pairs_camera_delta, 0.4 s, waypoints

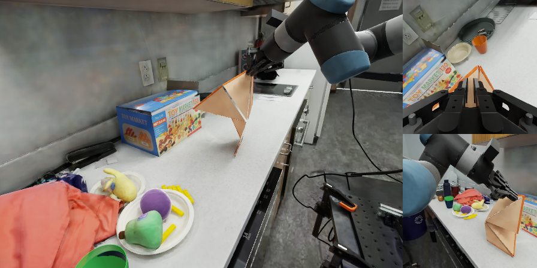R 166 -207 650, -31 21 93, 94 19 28, 8. Camera 402, -5 -89 -46

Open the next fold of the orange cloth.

position x=+4 y=-13 z=-32 rotation rx=+6.1 ry=-2.2 rz=+2.0 grip=-8
